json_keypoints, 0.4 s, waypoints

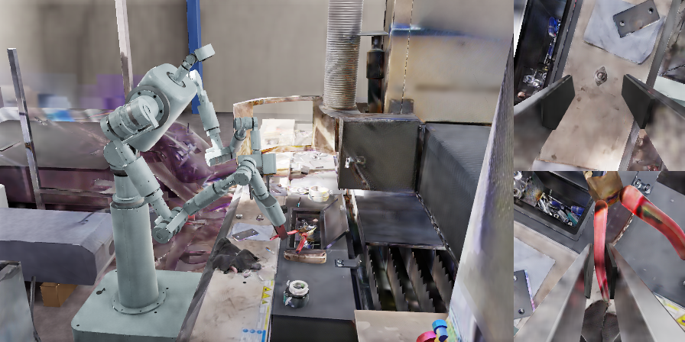R 511 -326 77, 37 19 -91, 46 -89 0, 13. L 400 -29 93, 11 -36 -93, -95 -30 0, 63. Camera 573 -1774 844, -10 93 -34, 99 11 0
{"right": {"points": [466.1, -349.1, 185.7, 503.0, -311.5, 76.6, 518.4, -341.1, 76.7]}, "left": {"points": [386.7, 13.4, 204.8, 360.3, -41.7, 93.4, 439.7, -16.9, 93.4]}}

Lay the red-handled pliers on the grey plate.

{"right": {"points": [507.4, -393.1, 165.5, 557.6, -381.7, 56.6, 558.3, -401.7, 56.7]}, "left": {"points": [385.9, 14.6, 204.4, 360.2, -39.5, 92.8, 437.6, -15.0, 92.6]}}
